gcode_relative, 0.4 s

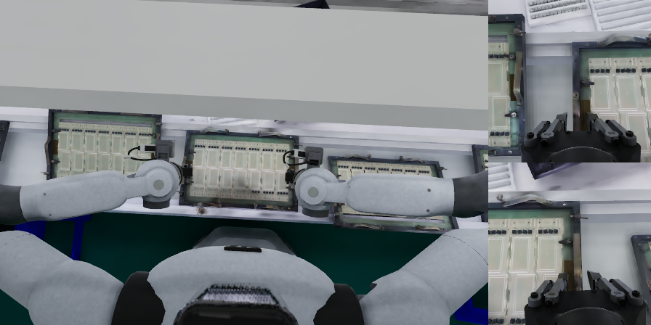R 341 -154 68, 34 -1 -94, 0 -100 1, 29. L 340 199 67, 34 0 -94, 1 -100 0, 29. Camera 123 -2 1022, 25 1 -97, 5 -100 0

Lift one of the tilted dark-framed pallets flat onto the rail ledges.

T1 G91 G1 X2.7 Y24.4 Z57.8 A2.9 B0.2 C1.1 S47.1
T2 G91 G1 X2.9 Y24.2 Z44.2 A0.0 B-2.1 C-0.1 S29.8
